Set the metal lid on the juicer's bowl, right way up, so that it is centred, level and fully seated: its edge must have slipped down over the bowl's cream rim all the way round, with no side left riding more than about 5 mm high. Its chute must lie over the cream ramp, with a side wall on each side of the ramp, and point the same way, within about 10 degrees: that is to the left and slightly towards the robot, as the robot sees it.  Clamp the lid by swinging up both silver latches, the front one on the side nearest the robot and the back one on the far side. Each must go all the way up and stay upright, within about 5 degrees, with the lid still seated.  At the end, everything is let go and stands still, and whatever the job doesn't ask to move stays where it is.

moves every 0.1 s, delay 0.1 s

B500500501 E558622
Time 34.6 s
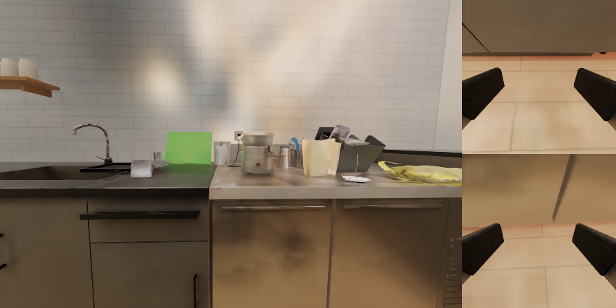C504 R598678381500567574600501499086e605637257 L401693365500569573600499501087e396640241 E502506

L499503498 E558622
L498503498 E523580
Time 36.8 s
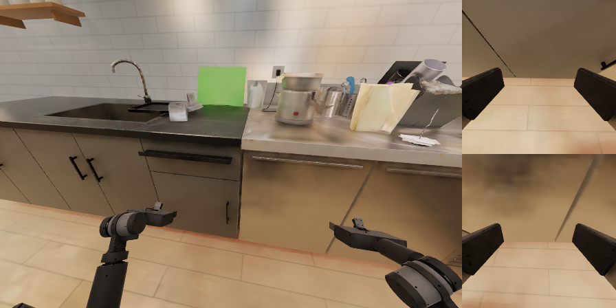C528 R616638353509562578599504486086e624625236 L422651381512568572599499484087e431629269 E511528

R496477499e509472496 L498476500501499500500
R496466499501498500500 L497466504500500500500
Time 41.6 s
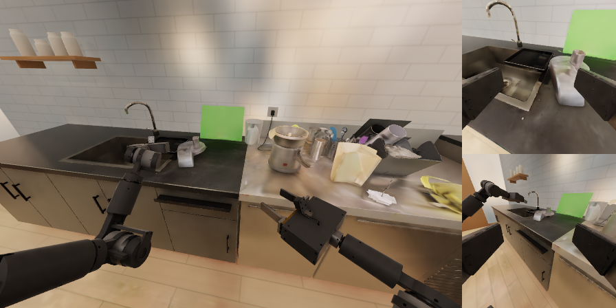C528 R532583339438509578578500562086e624618249 L401587441483533593598500518087e416603315 E511528

hold
B504499500
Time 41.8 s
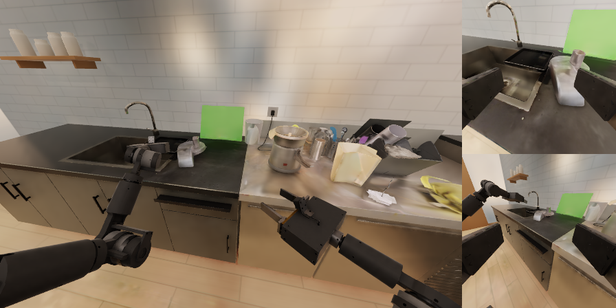C528 R532583339438509578578500562086e624618249 L401587441483533593598500518087e416603315 E511528

B509498499
B514496498
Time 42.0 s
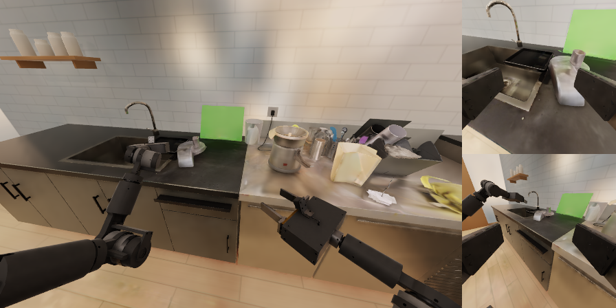C528 R532583339438509578578500562086e624618249 L401587441483533593598500518087e416603316 E511528

B517495498
B519495498
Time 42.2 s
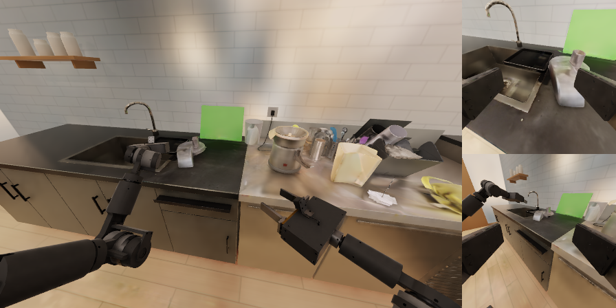C528 R532583339438509578578500562086e624618249 L401587441483533593598500518087e416603315 E511528

B519494499
B519495499
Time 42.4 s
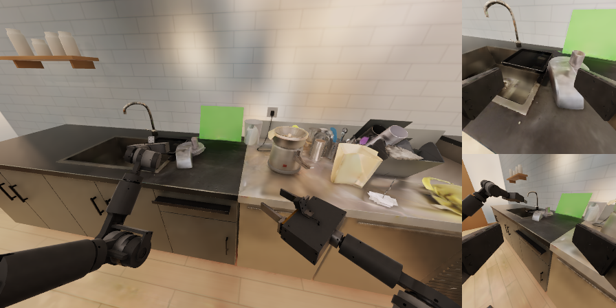C528 R532583339438509578578500562086e624618249 L401587441483533593598500518087e416603315 E511528

B519494498
B519494498
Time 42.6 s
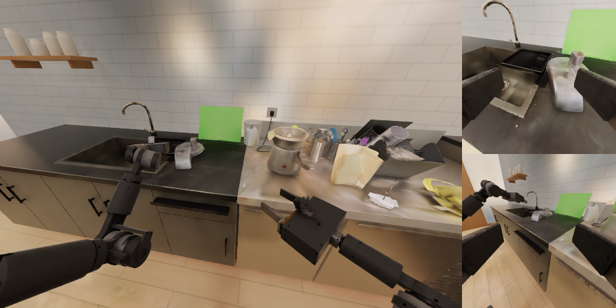C528 R532583339438509578578500562086e624618249 L401587441483533593598500518087e416603315 E511528

B519494498
B519494498
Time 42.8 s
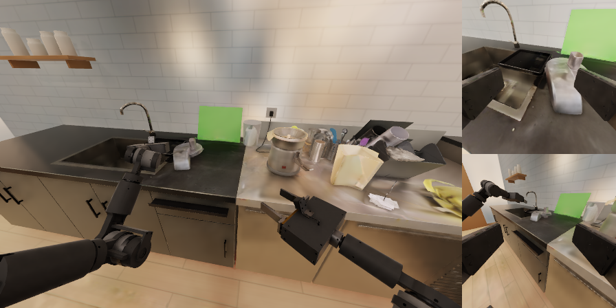C528 R532583339438509578578500562086e624618249 L401587441483533593598500518087e416603315 E511528

B519495498
B519495498
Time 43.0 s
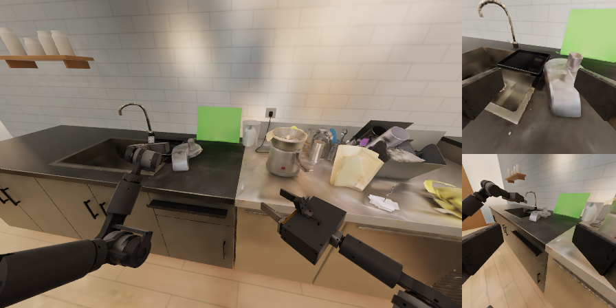C528 R532583339438509578578500562086e624618249 L401587441483533593598500518087e416603315 E511528

B519495498
B519494498
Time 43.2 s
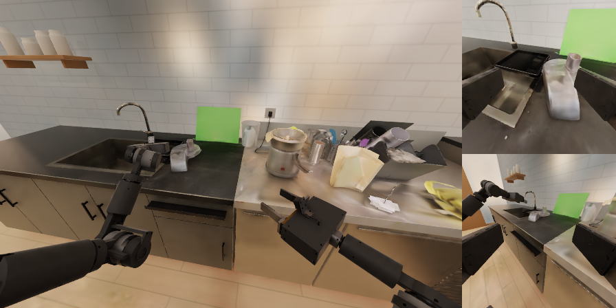C528 R532583339438509578578500562086e624618249 L401587441483533593598500518087e416604315 E511528

B519494498
B519494498
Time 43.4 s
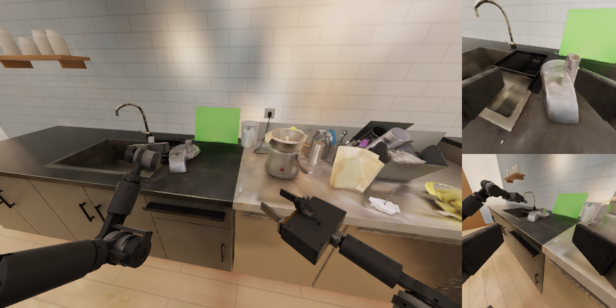C528 R532583339438509578578500562086e624618249 L401587441483533593598500518087e416604315 E511528

B519494498
B518494498
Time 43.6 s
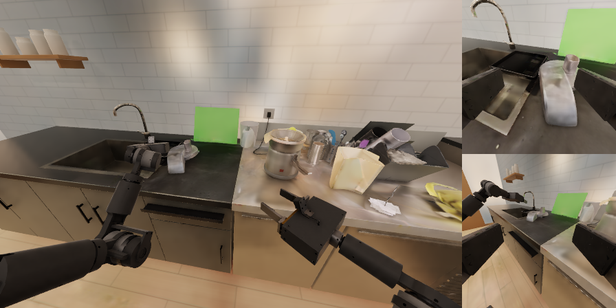C528 R532583339438509578578500562086e624618249 L401587441483533593598500518087e416604315 E511528

B518494497
B518494498
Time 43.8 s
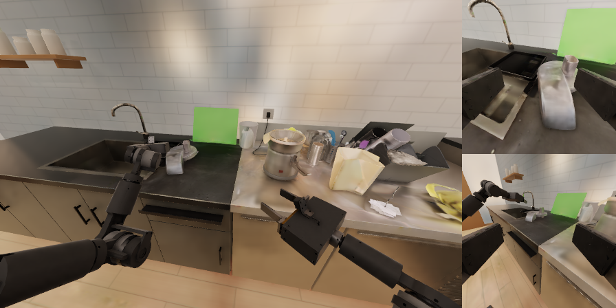C528 R532583339438509578578500562086e624618249 L401587441483533593598500518087e416604315 E511528

B519495498
B519495498
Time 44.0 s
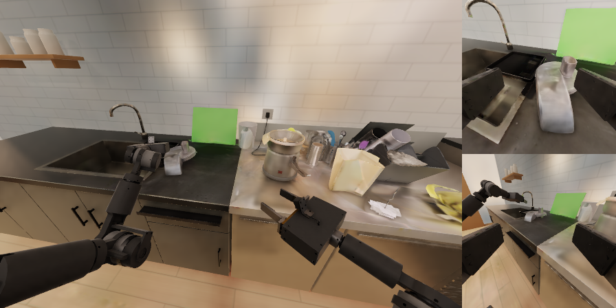C528 R532583339438509578578500562086e624618249 L401587441483533593598500518087e416604315 E511528

B519495498
B519494498
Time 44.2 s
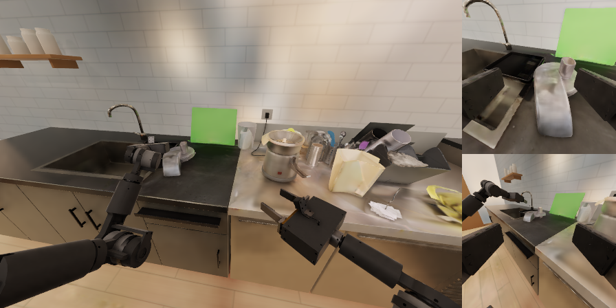C528 R532583339438509578578500562086e624618249 L401587441483533593598500518087e416604315 E511528

B519494497
B519494497
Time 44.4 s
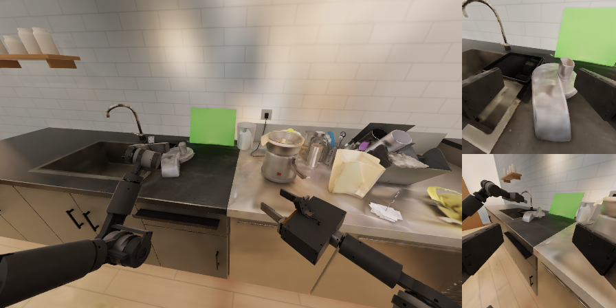C528 R532583339438509578578500562086e624618249 L401587441483533593598500518087e416604315 E511528

B519494498
B519494498
